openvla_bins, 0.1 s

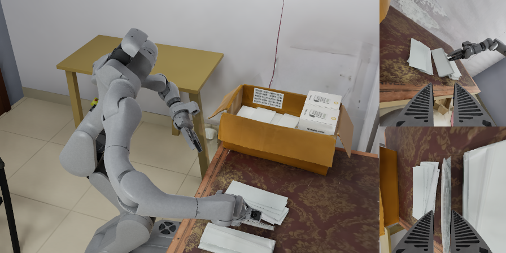R 195 344 1650, 22 30 93, -28 93 -24, 40. L 28 94 1891, 38 79 -49, -53 -24 -81, 49. Base. Camera 1301, 0 -83 -56

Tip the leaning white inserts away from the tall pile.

131 123 131 115 126 131 85 128 128 128 128 128 128 106 128 128 128
